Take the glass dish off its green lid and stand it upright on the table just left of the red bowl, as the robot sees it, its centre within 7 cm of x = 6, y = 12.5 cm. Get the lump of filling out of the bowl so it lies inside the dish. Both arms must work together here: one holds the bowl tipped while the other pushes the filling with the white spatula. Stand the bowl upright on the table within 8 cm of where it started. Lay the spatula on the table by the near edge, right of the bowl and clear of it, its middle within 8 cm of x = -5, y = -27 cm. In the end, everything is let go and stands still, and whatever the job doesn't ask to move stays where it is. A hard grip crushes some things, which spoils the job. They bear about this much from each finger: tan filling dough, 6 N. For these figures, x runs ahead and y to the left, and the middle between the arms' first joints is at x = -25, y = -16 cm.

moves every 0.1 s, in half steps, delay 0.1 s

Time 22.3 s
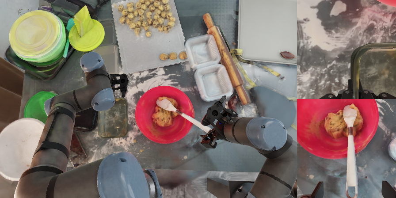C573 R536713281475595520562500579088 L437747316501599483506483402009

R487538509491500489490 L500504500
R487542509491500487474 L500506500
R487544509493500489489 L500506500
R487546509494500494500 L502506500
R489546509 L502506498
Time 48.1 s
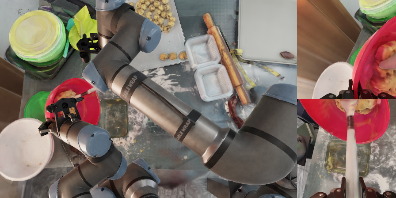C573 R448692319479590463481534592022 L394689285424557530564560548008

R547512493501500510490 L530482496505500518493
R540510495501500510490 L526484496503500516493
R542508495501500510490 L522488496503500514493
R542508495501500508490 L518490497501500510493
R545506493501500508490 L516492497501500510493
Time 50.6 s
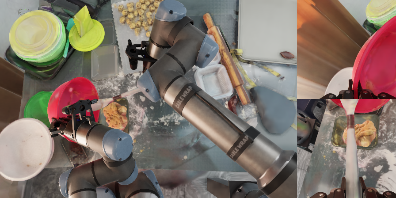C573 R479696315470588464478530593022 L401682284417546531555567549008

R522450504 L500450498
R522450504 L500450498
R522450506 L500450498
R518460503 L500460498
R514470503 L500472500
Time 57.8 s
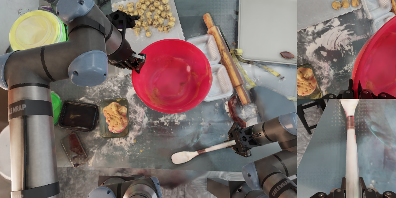C573 R561750267456589488474500596022 L475673322530595494594470483008

L504498500
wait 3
L500518506500506500493
L497568520500518502493
L493640534502538502493
L491722537502558504493
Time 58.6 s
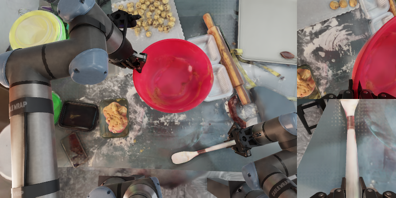C573 R561750267456589488474500596022 L476677324530595493593469479008

L494786530502574502493
L495740518500562502493
L498760496500568500493
L502756474498568500493
L502700472498554500493
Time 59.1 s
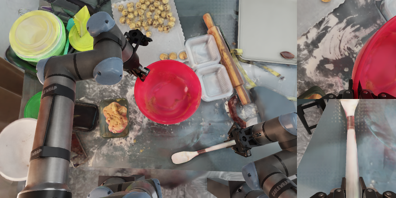C573 R561750267456589488474500596022 L475714327525595484581470449008

L503688460498552500493
L503646462498542498493
L502602470500530498493
L501566480500518500493
L499536488500510500493
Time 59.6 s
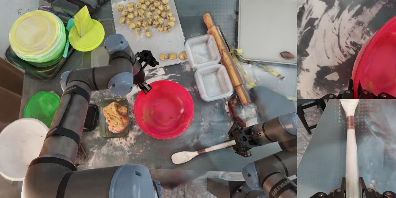C573 R561750267456589488474500596022 L476737323522595478567469432008

L499518492
L498510496
L498506496
L498504498
hold
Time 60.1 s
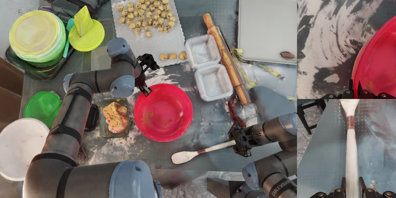C573 R561750267456589488474500596022 L475740322521595478565469431008

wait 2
R500512500 L500508500
R500524500 L500518500
R500524500 L500518500
R502520500 L500514500
R502512500 L500508500
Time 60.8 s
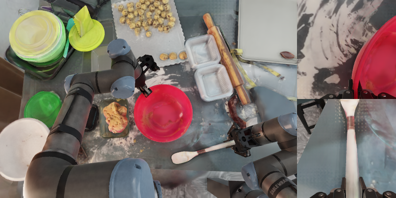C573 R561752267456589488474500596022 L475742322521595478565469431008

R500506500500500500523 L500504502500500500529
R500502500500500500523 L500502502500500500529
R500502500500500500523 L500500500500500500529
R500500500500500500523 L500500500500500500529
R500500500500500500519 L500498500500500500521
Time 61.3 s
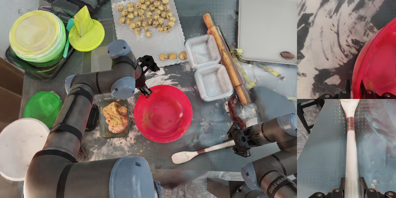C573 R561753267456589488474500596041 L475743322521595478565469431031

L500498500500500500505
hold
hold
hold
hold
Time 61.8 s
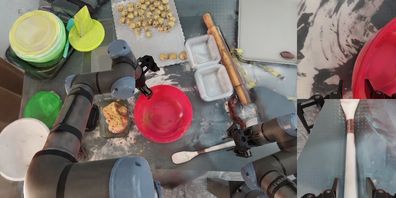C573 R561752267456589488474500596045 L475742322521595478565469431037

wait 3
R500488500 L498488504
R500476500 L496476506
R500464500 L493466508
R500456502 L491460509
R500452502 L489456509
R500452502 L489454511
R500454502 L489458509
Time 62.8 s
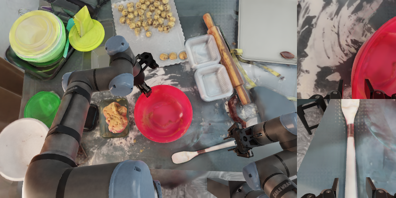C573 R561747267456589488474500596045 L474737323521595478565469431037

R500454502500500500540 L489458509500500500540
R500454500500500500540 L489458509500500500540
R500452500502500500540 L489456511500500500540
R500450500502500500540 L489454511500500500540
R500450502502500500531 L489454511500500500540
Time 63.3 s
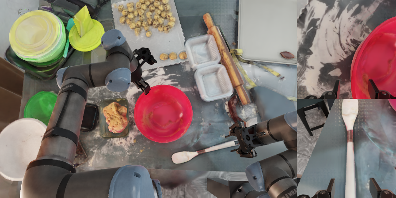C573 R561740267456589488474500596071 L473730325521595478565469431064

R500450502500500500517 L489454511500500500525
R500454502 L489458509500500500511
R500466502 L491468507500500500512
R500476502 L494480504
R500486502 L496488502
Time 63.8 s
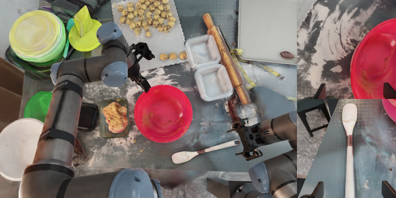C573 R561734267456589488474500596087 L471724326521595478565469431088

R500492500 L498496502
R500496500
hold
hold
hold
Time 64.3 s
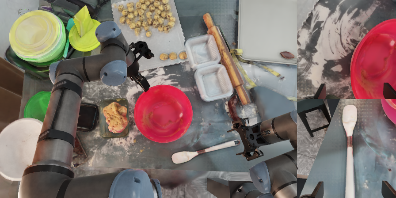C573 R561733267456589488474500596087 L471723326521595478565469431088

hold
hold
hold
hold
hold
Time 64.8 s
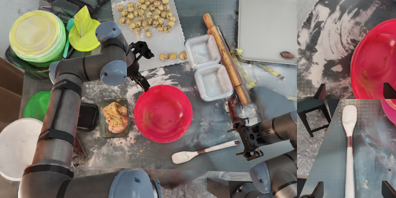C573 R561733267456589488474500596087 L471723326521595478565469431088

hold
hold
hold
hold
hold
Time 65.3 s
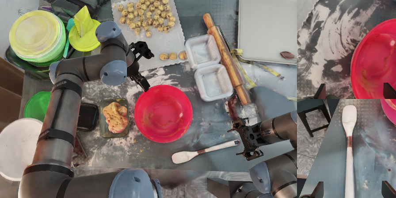C573 R561732267456589488474500596087 L471723326521595478565469431088

done
